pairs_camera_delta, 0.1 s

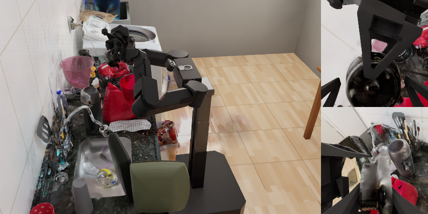R -263 -297 1872, -10 83 -54, -81 25 53, 40. L -246 -280 1855, -80 -8 59, 58 17 80, 99. Base. Camera 1317, 0 -83 -56

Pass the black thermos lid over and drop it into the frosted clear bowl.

R: position x=-1 y=+0 z=+2 rotation rx=+0.4 ry=+0.2 rz=-0.3 grip=-40 | L: position x=+8 y=+3 z=-10 rotation rx=+0.2 ry=+0.3 rz=-1.2 grip=+1 | base forward=+0 left=+0 turn_left=+0.0
